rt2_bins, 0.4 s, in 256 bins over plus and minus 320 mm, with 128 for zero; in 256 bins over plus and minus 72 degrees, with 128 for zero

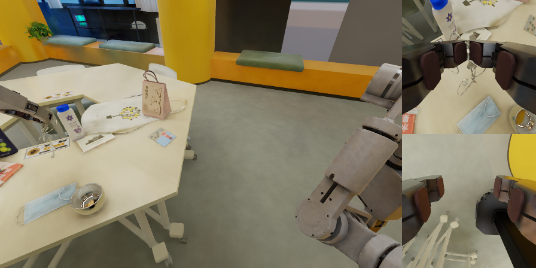R 360 -441 63, 1 0 -100, -100 -1 -1, 101. L 694 619 240, 56 -8 -82, -15 -99 0, 15. Base. Camera 60 0 677, 78 0 -63, 0 -100 -1

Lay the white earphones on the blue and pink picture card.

0 128 128 128 128 128 128 0 159 86 119 124 128 132 219 128 128 129
